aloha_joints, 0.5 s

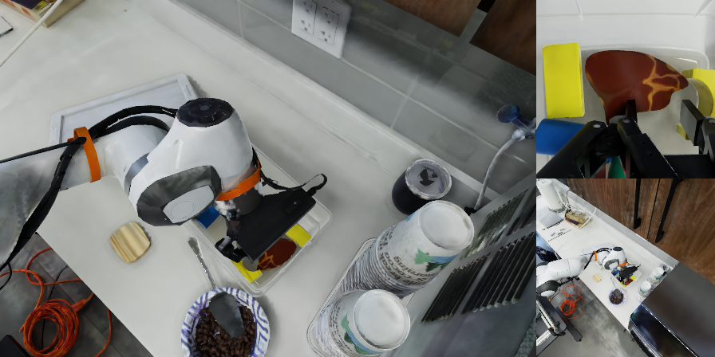R joints -25 67 3 -43 -21 111 -100, 715 -388 22, -8 -29 -95, -99 12 5, 44. Camera 577 -527 707, 35 29 -89, 63 -78 0
[-0.434, 1.164, 0.049, -0.743, -0.373, 1.940, -1.745, 0.49]

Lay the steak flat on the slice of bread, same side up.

[-0.397, 1.170, 0.060, -0.761, -0.348, 1.896, -1.700, 0.50]
